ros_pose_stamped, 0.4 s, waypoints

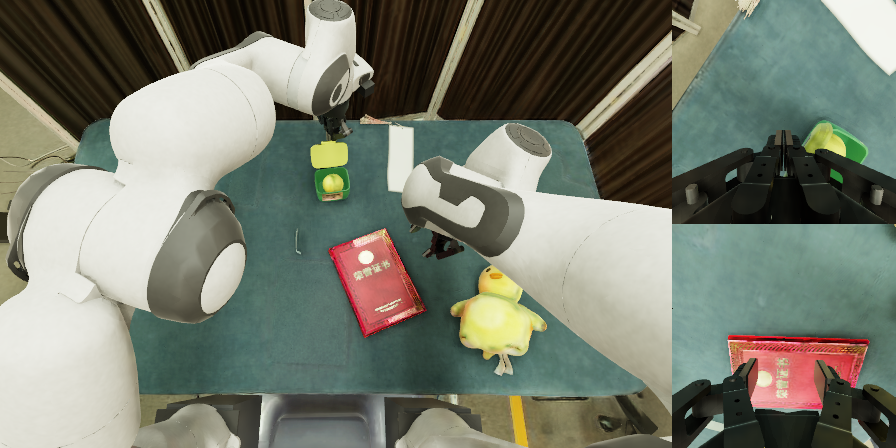R 402 -214 123, -10 22 -97, -92 -40 0, 50. L 666 -13 120, -1 0 -100, -78 -63 1, 1. Camera 139 -31 851, 38 0 -93, 2 -100 0
right_pose: {position: {x: 0.4015, y: -0.2136, z: 0.1227}, orientation: {x: -0.831, y: 0.543, z: 0.105, w: 0.067}}
right_gripper: {position: 0.0497}
left_pose: {position: {x: 0.6656, y: -0.0130, z: 0.1204}, orientation: {x: 0.903, y: -0.429, z: -0.004, w: 0.001}}
left_gripper: {position: 0.0012}

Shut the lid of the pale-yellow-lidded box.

right_pose: {position: {x: 0.4016, y: -0.2137, z: 0.1226}, orientation: {x: -0.830, y: 0.543, z: 0.106, w: 0.067}}
right_gripper: {position: 0.0500}
left_pose: {position: {x: 0.5946, y: -0.0219, z: 0.1281}, orientation: {x: 0.865, y: -0.502, z: -0.003, w: 0.001}}
left_gripper: {position: 0.0002}
